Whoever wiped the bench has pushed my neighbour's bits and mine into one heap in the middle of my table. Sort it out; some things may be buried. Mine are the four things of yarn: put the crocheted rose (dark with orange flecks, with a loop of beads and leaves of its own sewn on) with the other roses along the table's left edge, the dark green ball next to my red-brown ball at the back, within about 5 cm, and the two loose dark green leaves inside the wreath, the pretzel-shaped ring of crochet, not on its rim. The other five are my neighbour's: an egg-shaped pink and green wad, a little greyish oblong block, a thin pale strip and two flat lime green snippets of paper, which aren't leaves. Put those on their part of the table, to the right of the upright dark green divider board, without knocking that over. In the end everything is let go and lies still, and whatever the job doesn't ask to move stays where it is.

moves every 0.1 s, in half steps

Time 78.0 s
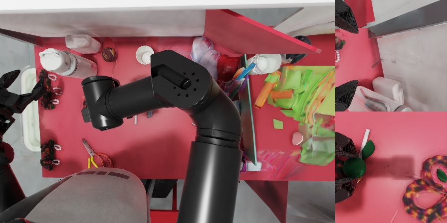C596 R454706237501600499475501597037e511590246 L365679271521558578597500474092e379631141

R488442521
R481420538e506460511
R473432552e498462511
R474462544
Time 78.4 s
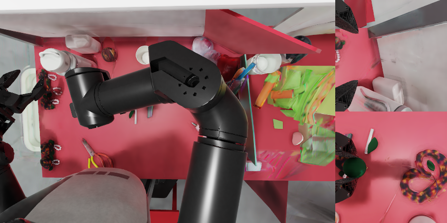C596 R451693242501600499475501597037e511583248 L365679271521558578597500474092e379631141

R480478536
R483482530
R486486525
R490490520
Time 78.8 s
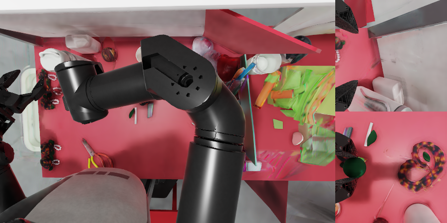C596 R448690249500600499475501597037e509579250 L365679271521558578597500474092e379631141

R493492516
R494494513
R494494511
R494494511
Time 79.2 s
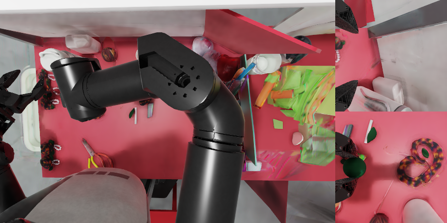C596 R447688251500600499475501597037e508577250 L365679271521558578597500474092e379631141

R494494509
R494494511
R496496509
R497498507
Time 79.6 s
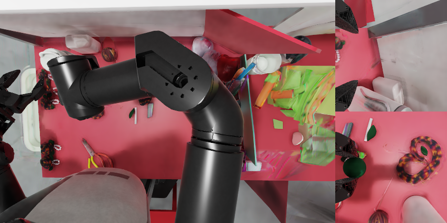C596 R446687252500600499475501597037e507576250 L365679271521558578597500474092e379631141

hold
Re504508499
Re504508499
hold
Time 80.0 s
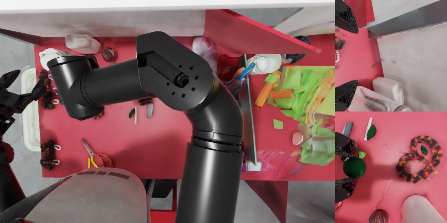C596 R446688253500600500475501597037e508578250 L365679271521558578597500474092e379631141

hold
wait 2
R495502507503514506490
R492504514504530509490
R490506514502536512490
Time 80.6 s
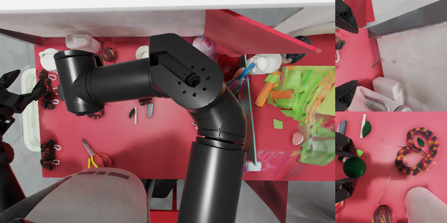C596 R445688255496600503488497599037e511582249 L365679271521558578597500474092e379631141

R488506514505536513490
R490508512505536513490
R490508510503536514490
R488508512503536514490e524524487
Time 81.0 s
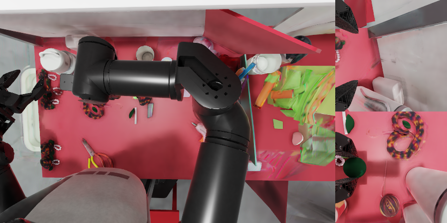C596 R443689258489599508511493599037e516592245 L365679271521558578597500474092e379631141

R490508514502536512490e522518490
R498508521504536509490
R493508516504536511490
R490508514503536514490
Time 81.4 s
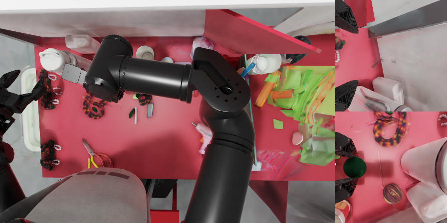C596 R441690262483597516539492592037e521597242 L365679271521558578597500474092e379631141

R490508512503536514490
R495508515504536511490
R492508510502534512490
R492508512503536514490
